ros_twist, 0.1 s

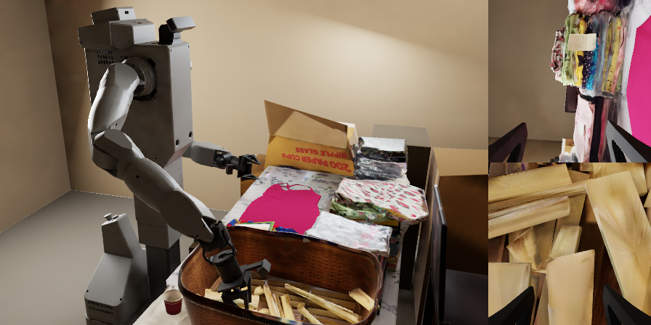R 678 -679 181, 41 5 -91, 21 -98 5, 57. L 407 171 222, 93 -38 -2, -6 -9 -99, 68. Camera 1041 -1637 961, -34 88 -34, 93 36 0

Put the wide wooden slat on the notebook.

right_twist: {linear: {x: 0.000, y: 0.000, z: 0.000}, angular: {x: 0.00, y: 0.00, z: 0.00}}
right_gripper: {position: 0.058}
left_twist: {linear: {x: 0.000, y: 0.000, z: 0.000}, angular: {x: 0.00, y: 0.00, z: 0.00}}
left_gripper: {position: 0.068}
